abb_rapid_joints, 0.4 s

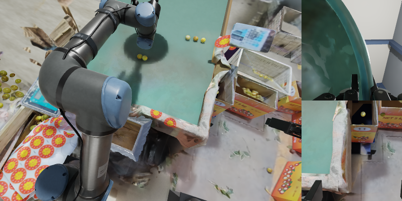R joints -73 -54 -111 -76 82 16, 377 -367 826, 49 1 -87, -3 -100 -2, 87. L joints -91 -128 -61 -155 -96 89, 931 190 811, 96 10 27, -27 1 96, 12. Camera 146 36 1240, 40 3 -91, 28 -95 9
T_ROB_R: MoveAbsJ [-73.1,-54.2,-111.0,-76.1,82.3,16.0], vmax, fine, tool0;
T_ROB_R: g_MoveTo 87.4;
T_ROB_L: MoveAbsJ [-90.6,-128.2,-61.0,-155.1,-96.1,89.0], vmax, fine, tool0;
T_ROB_L: g_MoveTo 12.1;

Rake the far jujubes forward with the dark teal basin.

T_ROB_L: MoveAbsJ [-93.2,-138.5,-50.6,-155.2,-92.1,89.1], vmax, fine, tool0;
T_ROB_L: g_MoveTo 0.0;
